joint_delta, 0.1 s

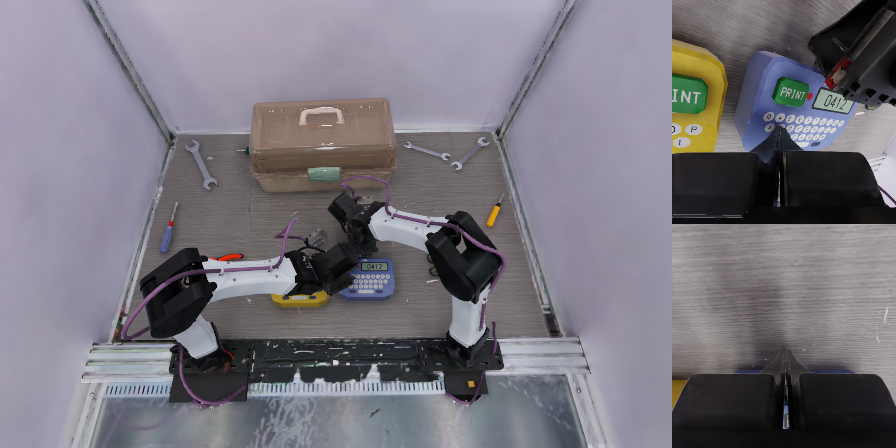R joints 43 108 69 -37 16 42, 283 -71 23, 36 -2 -93, -1 -100 2, 1. L joints -64 94 53 -19 -18 -85, 184 -33 59, 48 -31 -82, 31 -82 49, 0. Camera -171 -9 972, 50 1 -87, -1 -100 -1

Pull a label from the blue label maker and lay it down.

R486508520530515489499 L501511487468503507500
